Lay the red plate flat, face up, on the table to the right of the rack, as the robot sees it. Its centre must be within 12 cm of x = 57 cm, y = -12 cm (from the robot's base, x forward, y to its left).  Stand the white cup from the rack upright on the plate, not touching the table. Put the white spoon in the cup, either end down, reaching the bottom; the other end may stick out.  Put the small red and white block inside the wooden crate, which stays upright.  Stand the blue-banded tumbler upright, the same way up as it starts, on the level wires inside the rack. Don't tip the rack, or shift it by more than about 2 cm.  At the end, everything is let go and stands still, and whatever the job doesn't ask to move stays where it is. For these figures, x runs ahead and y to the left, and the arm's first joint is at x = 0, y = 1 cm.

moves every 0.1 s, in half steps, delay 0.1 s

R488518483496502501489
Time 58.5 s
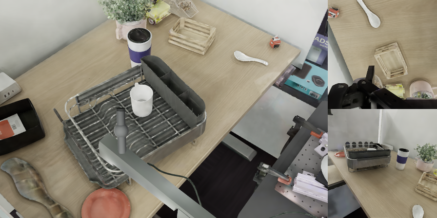C551 R570644486492597524422508439089e652577378

R475534469494502502489
R453564436489506506476
R433584409484508510484
R422598387482508510473
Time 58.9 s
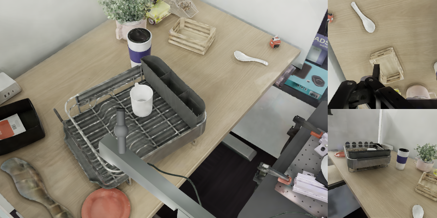C551 R566651479491598519421505439066e652577378

R420602377482508510483
R424600370482508508483
R427596366482510508492
R428590364480508509488
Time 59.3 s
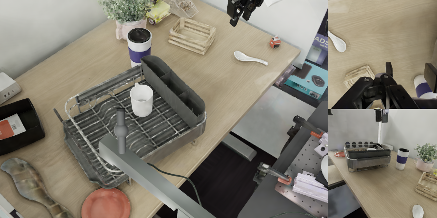C551 R554667460489599509419496441040e651577377

R430588361480508509495
R431586359480508509493
R431586359481508506500
R432584356481506506500
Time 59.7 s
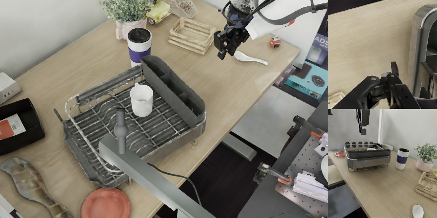C551 R544679437486599499419487443032e650577378

R432582356480506505500
R431582354480506505500
R431580354480506505500
R428582356480508505500
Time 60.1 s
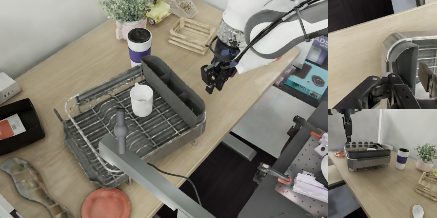C551 R535691415484598489419480445032e645577380

R424582357480508505500
R419584361483510506500
R413586363483510506500
R406586365483512506500
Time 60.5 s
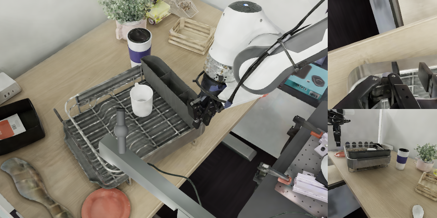C551 R526702393481596481418473449032e635577382

R394584367485514507500
R375582375488518508500
R363584382489522510500
R344582401494528513500
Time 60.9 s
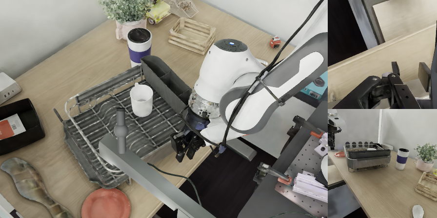C551 R513713373475594478417468455032e618580384

R329582419498534513500
R330580442505536513500
R335578457506534513500
R364578472508528510500
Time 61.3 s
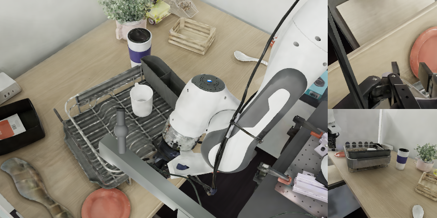C551 R492723362466593483413463469032e599589383

R390576482508522510500
R422568493505514509500
R444560498504510507500
R461548503501506504500
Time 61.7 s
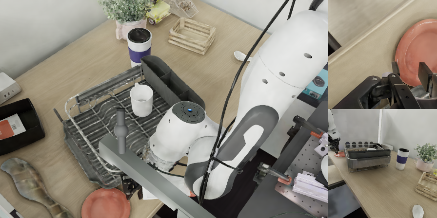C551 R481733359463592488411461475032e587598377

R470536504
R475520502
R478510503
R482502502
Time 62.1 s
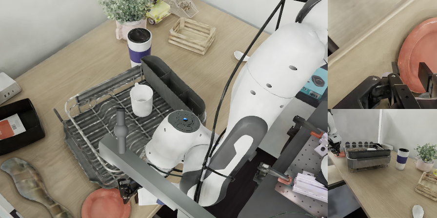C551 R480738360463592489411461475032e583602376

R482500502
R484500503
R484500503
R486502503
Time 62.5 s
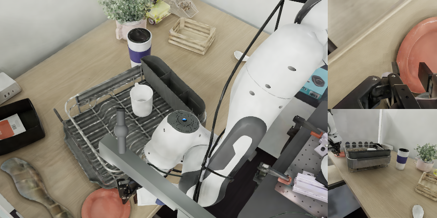C551 R479737359462592489411460476032e583602376

R491504503
R495504504
hold
hold
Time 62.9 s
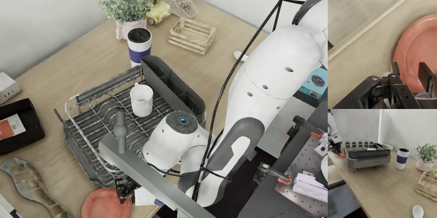C551 R478738360461592490411460477032e582603376

hold
R501496497
R501496497
R501498497
R503498497
R504498499
R504498499
R504498499
R499512496
R492528494
R492534494
R490536497
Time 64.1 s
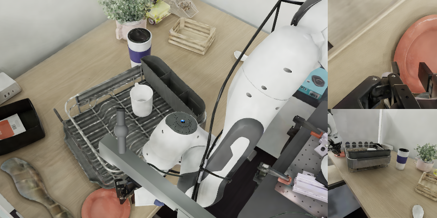C551 R478740359462592489411460476032e581604376

R489534498
R487528500
R487524500
R487522500
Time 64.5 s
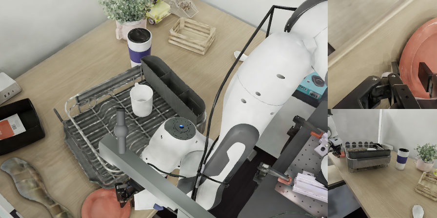C551 R477743359462592490411460476032e579606376

R487518500501500502489
R490514501501500502489
R492514501501500502492
R494512500
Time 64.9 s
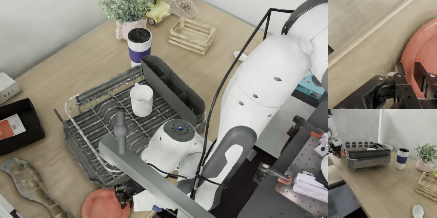C551 R477744359461592490412460476021e578607376

R494512500
R494512500
R496512501
R498512501
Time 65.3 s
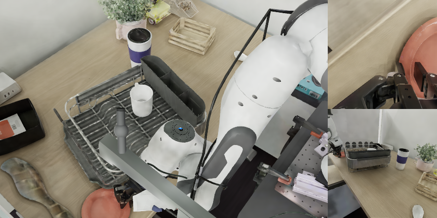C551 R476744359460591490412459477021e578608376

R500512500
R501512502
R501512502499500498479
R503512501499500498479
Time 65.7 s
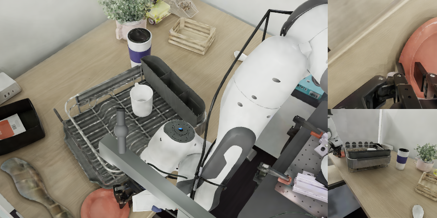C551 R476744359460591490412459477017e578608376

R503510501499500498482
R504510501499500498484
R505510503499498498484
R505510503499498498484
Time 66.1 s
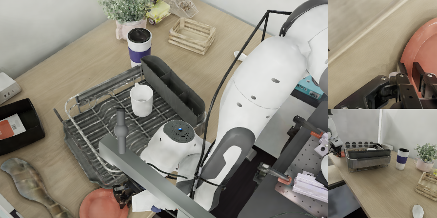C551 R475744359460591490412458477016e578608376

R505510503
R505510503
R505510503
R505510503
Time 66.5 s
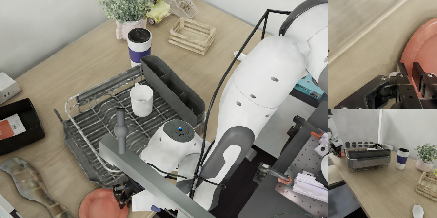C551 R475744359460591489412458477016e578608376

R505510503
R505510503
R505510503
R505510503
R505510503
R505510503
R505510503
R505510503
R505510503
R505510503
R505510503
R505510503
R505510503
R505502503503498495490
R505492503504498492490
R505492503504498492490
R507490502504498492490
R511490494502490493490
R514490487502482493490
R520490472502464493490
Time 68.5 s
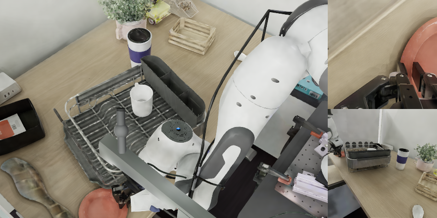C551 R475744359461591489412459475016e578608377

R527490461502450493490
R526468466501456496490
R523448475499466498490
R545414483497480499490
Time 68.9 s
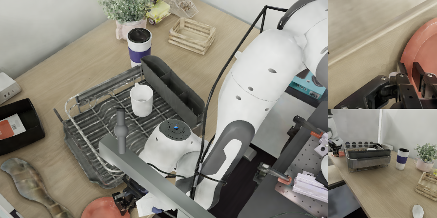C551 R476744353464591482418459459016e578607381

R571384484497486499490
R611358485499490496490
R647342490501494496490
R673338511502496493490
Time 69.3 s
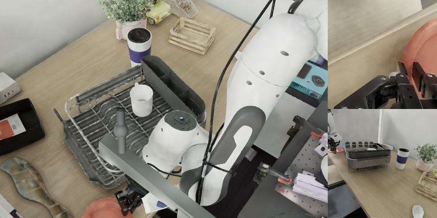C551 R481730349463590478421457457016e587598384

R688342531504500492490
R685360579506502494490
R678380619507506496490
R662404654508508497490
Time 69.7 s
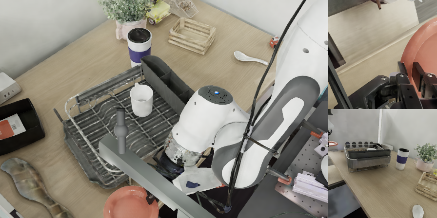C551 R500711353464590477419457460016e609584383

R648420669508510497490
R633434674506510500490
R621442675504510501490
R609452672503510501490
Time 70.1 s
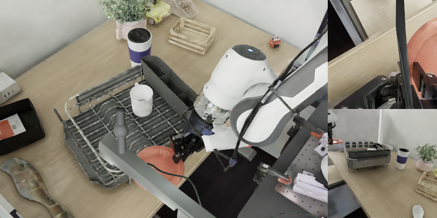C551 R515702380462591483416459464016e631577381

R602456668501512502490
R594462665499512503490
R587466663497510503490
R582470660497510503490
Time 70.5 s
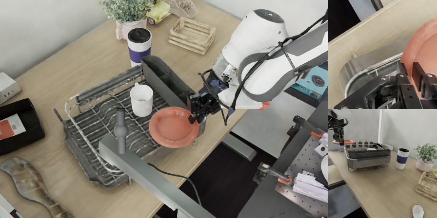C551 R526698408460591488414459470016e641577380

R579474659499508503490
R576478656499508503490
R571478653499508503490
R565482653497510503490
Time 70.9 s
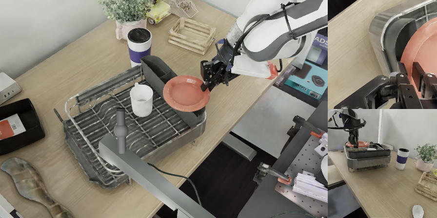C551 R536696435459591493412458476016e643576383

R558486658497510503490
R554502659496512501490
R550516660496512501490
R546542655494514500490
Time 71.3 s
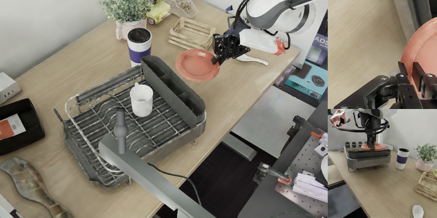C551 R545695461457590498411457484016e640577389

R543562650494516500490
R530598614492518501490
R518628583492520501490
R503640547494518500490
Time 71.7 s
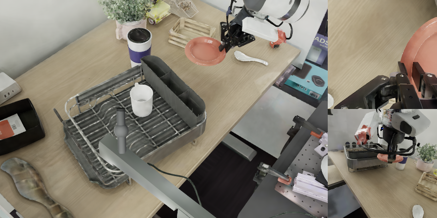C551 R553707481458591500409458495016e629579401

R497640528495518497490
R493620517497514499490
R489600512500510500490
R487576511501508502490
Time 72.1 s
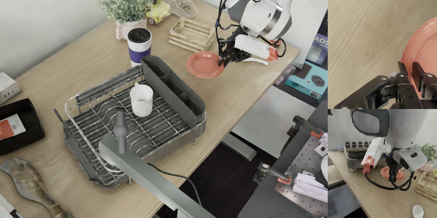C551 R554729483461592501408461504016e616586413

R489560510501506504490
R489544510504504505490
R491536510504502505490
R492528509504500505490
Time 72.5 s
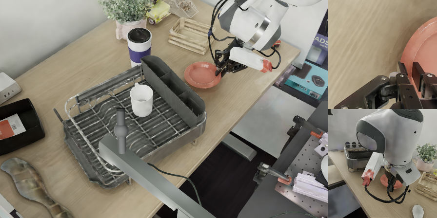C551 R554740484462592501408462506016e609591419

R492522507504500505490
R492514507504500505490
R492510507504500505490
R493502504504500505490
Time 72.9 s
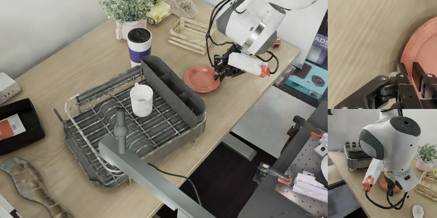C551 R553744484461592501408461506016e606594422

R496500501
hold
hold
hold
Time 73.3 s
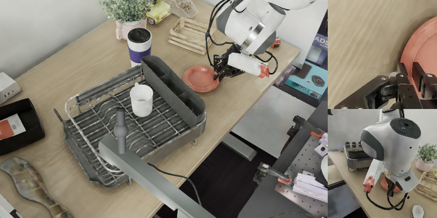C551 R553744485460592502408460506016e606594423

hold
R498496501503500501515
R500496500503500501515
R500496500500500500515
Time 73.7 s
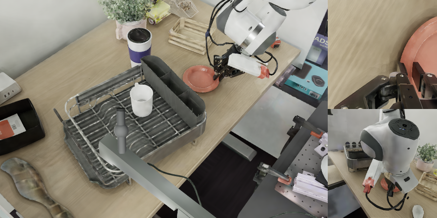C551 R553744485459591503409459506024e606595423

R504498499500500500506
R510500499
R510500499
R508500499
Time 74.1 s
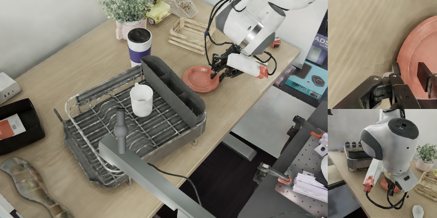C551 R552744485459591503409459506030e606594423

R508500497
R508500497
R508500497
R508500497
R508500497
R505500496
R505500496
R503500497
R503500497
R503500497
R503500495
R503500495
R503500495
R501500496
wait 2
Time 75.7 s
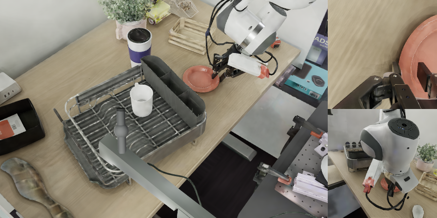C551 R553744485459591503409459506030e607594422

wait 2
R499472496
R499444496
R492392488492506503500
R478342480486512509500
R452308459479516513506
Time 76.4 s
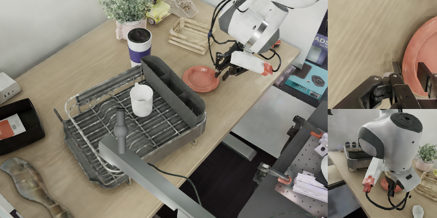C551 R555738485462593501408462506030e611590418

R440292440477518514506
R412314414479518507505
R391344396482518498500
R367384382487516487500
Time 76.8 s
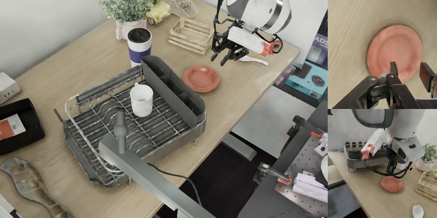C551 R546713477460592496409461515036e621582406

R352416381492514482500
R344438384494514477500
R341448391496516476500
R337452399497520472500
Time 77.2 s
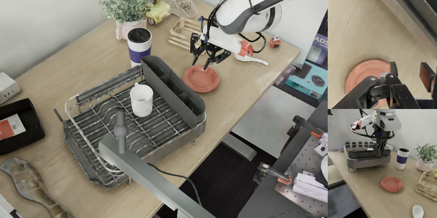C551 R527704458471596495406473520036e622580399

R334458404498522469500
R343468412499528466500
R350476418502532463500
R374498435502530468500
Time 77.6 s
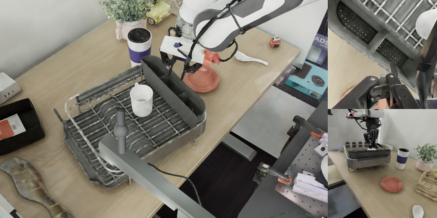C551 R508700441488599498405489528036e614583398

R393516452504528473500
R420530475502522482500
R441534488502516489500
R456526496500512494500
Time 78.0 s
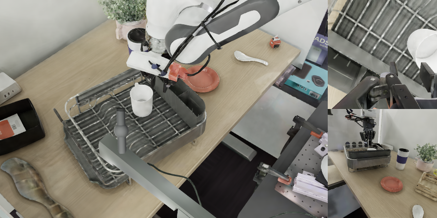C551 R498706435499600500407499537036e603588399

R466514499499508496500
R468496498500506500500
R470484498500506500500
R470478498501506502500
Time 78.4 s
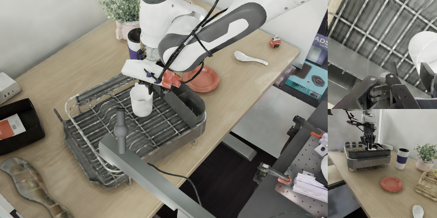C551 R498710435501600500407501538036e599590400

R470476498501506502500
R472478497501506502500
R473478496501506502500
R477482495
